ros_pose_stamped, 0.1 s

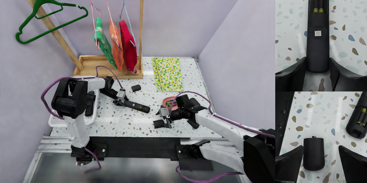R 173 -108 54, -12 85 -51, 99 16 4, 69. L 303 110 21, -27 -86 -44, -96 29 2, 46. Camera 29 26 703, 47 0 -88, 1 -100 0
right_pose: {position: {x: 0.1733, y: -0.1081, z: 0.0539}, orientation: {x: -0.555, y: -0.667, z: -0.334, w: 0.367}}
right_gripper: {position: 0.0688}
left_pose: {position: {x: 0.3028, y: 0.1098, z: 0.0206}, orientation: {x: 0.509, y: -0.680, z: 0.309, w: 0.429}}
left_gripper: {position: 0.0464}

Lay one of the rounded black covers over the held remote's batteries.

right_pose: {position: {x: 0.1559, y: -0.1069, z: 0.0526}, orientation: {x: -0.548, y: -0.658, z: -0.328, w: 0.399}}
right_gripper: {position: 0.0699}
left_pose: {position: {x: 0.3027, y: 0.1099, z: 0.0206}, orientation: {x: 0.508, y: -0.680, z: 0.310, w: 0.428}}
left_gripper: {position: 0.0000}
